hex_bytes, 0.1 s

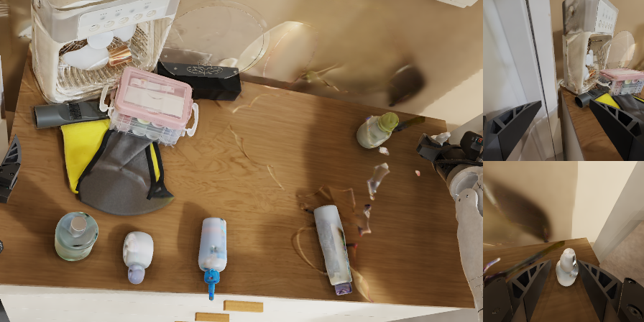R 758 844 485, 14 59 80, 98 0 -17, 44. L -118 774 333, 22 29 93, 97 3 -24, 90. Camera 873, 32 87 39, 94 -34 0

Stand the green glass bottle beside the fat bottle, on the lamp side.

8217FC757800800800814800800800800800800000
